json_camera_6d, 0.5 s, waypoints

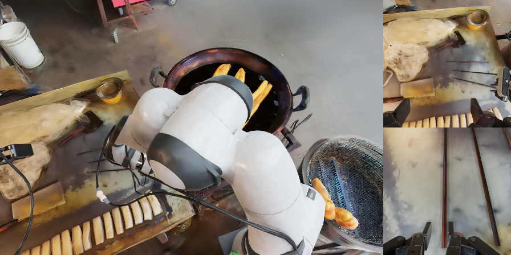R -213 175 1011, -33 53 78, -8 -84 54, 29. L -433 74 555, -16 9 98, 95 -27 18, 89. Camera 965, 0 -54 -84
{"right": {"position": [-0.213, 0.175, 1.011], "rotation": [-0.939, -0.118, -0.322, -0.078, -0.840, 0.536], "gripper": 0.029}, "left": {"position": [-0.433, 0.074, 0.555], "rotation": [-0.277, -0.960, 0.040, 0.948, -0.266, 0.176], "gripper": 0.089}}

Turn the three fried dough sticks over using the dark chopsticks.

{"right": {"position": [-0.214, 0.176, 1.020], "rotation": [-0.938, -0.122, -0.324, -0.076, -0.840, 0.538], "gripper": 0.029}, "left": {"position": [-0.433, 0.074, 0.555], "rotation": [-0.277, -0.960, 0.040, 0.948, -0.266, 0.176], "gripper": 0.090}}
